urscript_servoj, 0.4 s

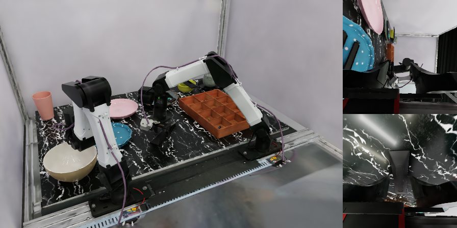R joints 50 129 102 -60 -12 -77, 280 28 19, -12 16 -98, 79 61 0, 61. L joints 18 103 25 76 61 -90, 350 244 151, 73 -68 -1, 2 1 100, 67. Camera -633 421 705, 78 -37 -51, -44 -90 0
servoj([0.8725, 2.2589, 1.7774, -1.0448, -0.2025, -1.3462]) # right
rq_move(70) # right
servoj([0.3104, 1.7891, 0.4326, 1.3349, 1.0598, -1.5785]) # left
rq_move(52) # left

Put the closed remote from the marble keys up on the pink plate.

servoj([0.8724, 2.2642, 1.7698, -1.0428, -0.2024, -1.3464]) # right
rq_move(79) # right
servoj([0.3104, 1.7891, 0.4326, 1.3330, 1.0598, -1.5785]) # left
rq_move(51) # left
